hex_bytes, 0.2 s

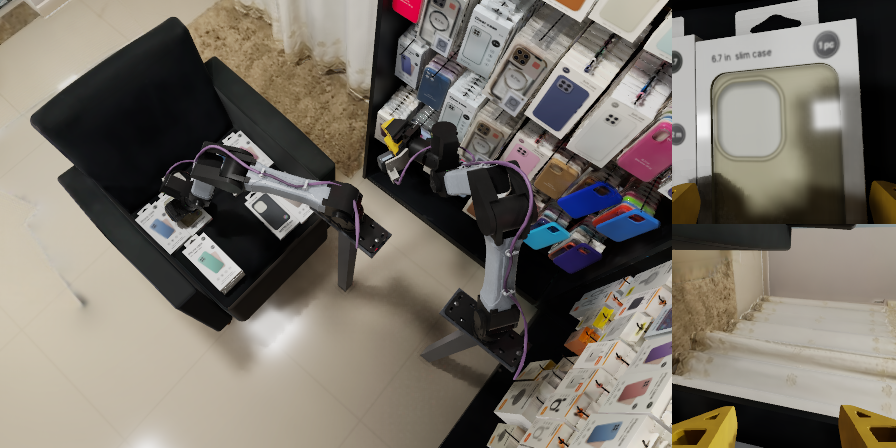R 132 1098 641, -73 28 62, -22 -96 18, 45. L -487 1442 580, -49 85 19, 67 23 71, 74. Camera 1473, 0 94 34, 100 0 0

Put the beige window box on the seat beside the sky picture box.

80080080080080080082D7F67FF801806803802352
